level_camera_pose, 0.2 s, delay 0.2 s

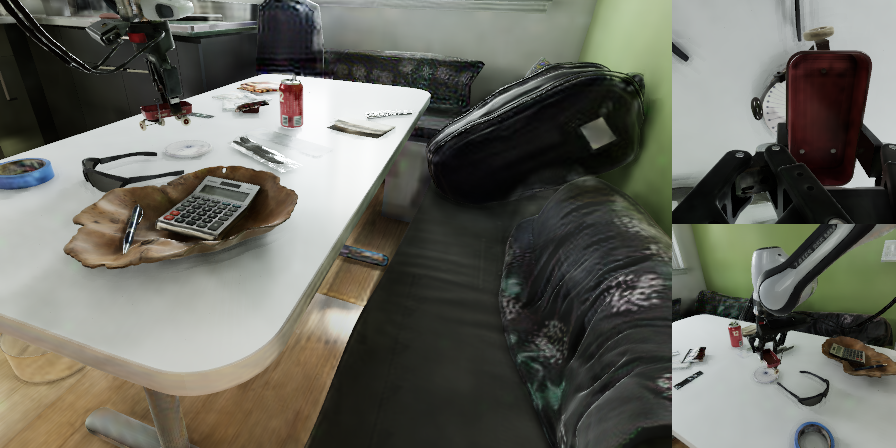R -344 225 852, 9 99 8, -59 -1 81, 51. Camera 328, 2 51 86, 100 -4 0
R414556463509599508441499581051

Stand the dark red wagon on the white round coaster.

R419560469508600505440500580011
